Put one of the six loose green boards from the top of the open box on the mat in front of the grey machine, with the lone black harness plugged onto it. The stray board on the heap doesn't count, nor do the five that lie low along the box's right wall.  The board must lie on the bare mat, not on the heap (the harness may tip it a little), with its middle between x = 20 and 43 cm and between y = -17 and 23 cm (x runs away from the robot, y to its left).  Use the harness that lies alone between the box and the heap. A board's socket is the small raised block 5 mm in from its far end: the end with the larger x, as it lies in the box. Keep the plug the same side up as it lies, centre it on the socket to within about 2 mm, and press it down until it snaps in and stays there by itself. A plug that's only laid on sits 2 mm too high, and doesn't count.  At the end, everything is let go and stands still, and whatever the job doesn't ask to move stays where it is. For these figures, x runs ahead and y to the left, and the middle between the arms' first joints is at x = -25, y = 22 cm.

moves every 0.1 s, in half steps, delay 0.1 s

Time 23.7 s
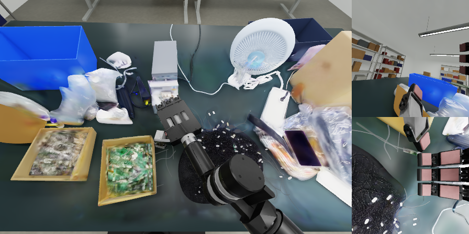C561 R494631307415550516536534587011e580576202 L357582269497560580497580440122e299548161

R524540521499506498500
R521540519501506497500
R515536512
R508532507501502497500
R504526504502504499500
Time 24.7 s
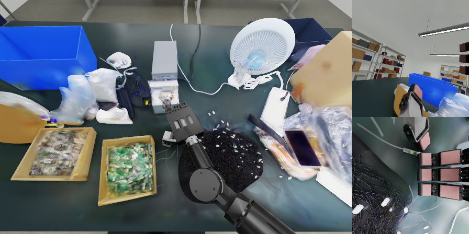C561 R499646313416550521542533585011e577574209 L357582269497560580497580440122e299548161

hold
hold
hold
hold
hold
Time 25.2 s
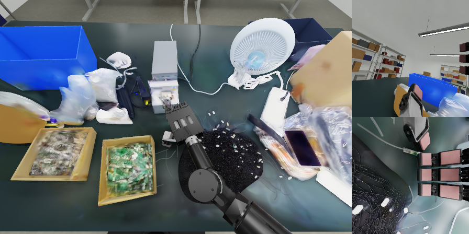C561 R499646312416550521542534585011e575574208 L357582269497560580497580440122e299548161

hold
hold
R500500500500502500507
R500498500500502500507
R500496500500500500505
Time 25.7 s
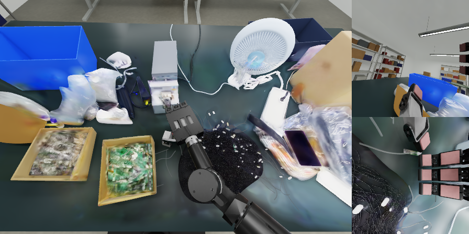C561 R499646313416550522542533584017e575574208 L357582269497560580497580440122e299548161

R500496500500500500505
R500494500
R500494500
R500490500
R500484500
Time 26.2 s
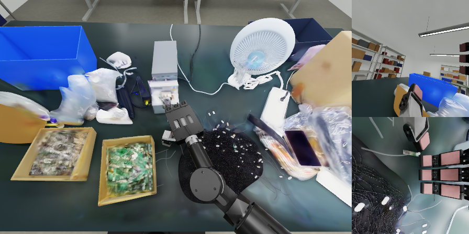C561 R499644313416550522542533584021e575575206 L357582269497560580497580440122e299548161

R500474500
R503468501
R502458499
R500448500e461500446
R500448500e455496447
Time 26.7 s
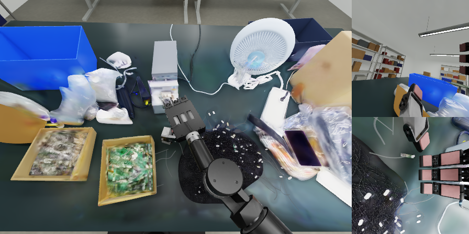C561 R499634313417552521542532585021e575576201 L357582269497560580497580440122e299548161

R500452500496504506500
R500464500
R501478502
R503490501
hold
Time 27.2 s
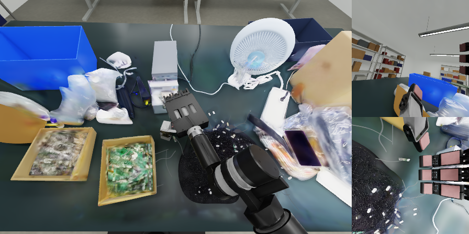C561 R499626313416550522542534584021e576576198 L357582269497560580497580440122e299548161

hold
hold
hold
hold
hold
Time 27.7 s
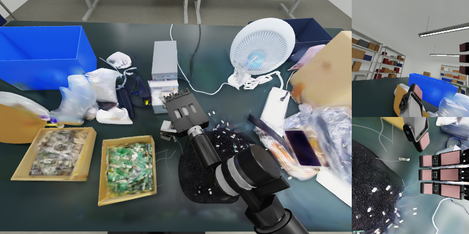C561 R500626313416550522542534584021e576576198 L357582269497560580497580440122e299548161

hold
hold
hold
hold
hold
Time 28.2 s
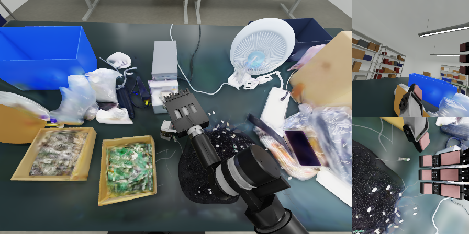C561 R500626313416550522542534584021e576576198 L357582269497560580497580440122e299548161

hold
hold
hold
hold
hold
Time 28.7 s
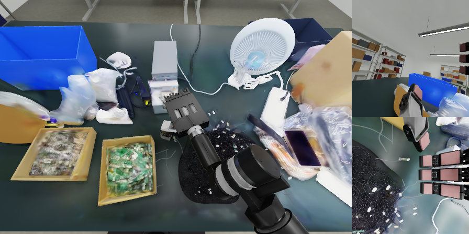C561 R500626313416550522542534584021e576576198 L357582269497560580497580440122e299548161

done
